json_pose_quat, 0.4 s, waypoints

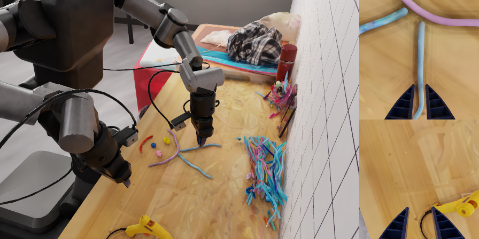R 280 -307 162, 10 32 -94, 95 -31 0, 29. L 410 71 24, 0 0 -100, -60 80 0, 13. Camera 614 -822 831, -24 76 -61, 95 30 -1
{"right": {"position": [0.280, -0.307, 0.162], "rotation": [0.100, -0.797, -0.580, -0.136], "gripper": 0.029}, "left": {"position": [0.410, 0.071, 0.024], "rotation": [0.001, 0.316, -0.949, 0.001], "gripper": 0.013}}

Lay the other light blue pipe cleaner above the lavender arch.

{"right": {"rotation": [0.101, -0.797, -0.580, -0.136], "gripper": 0.028}, "left": {"position": [0.395, 0.096, 0.097], "rotation": [0.053, 0.437, -0.897, 0.025]}}
